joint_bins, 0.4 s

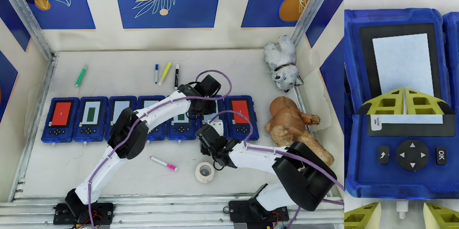R joints 42 82 29 -9 23 36, 259 -162 22, 59 0 -81, 1 -100 0, 41. L joints -49 144 128 -43 0 -44, 396 -158 47, 32 -37 -87, -14 -93 35, 0. Camera -159 -6 970, 50 0 -87, -1 -100 -1

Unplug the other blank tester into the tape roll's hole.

128 128 128 128 128 128 114 128 127 127 129 128 128 0
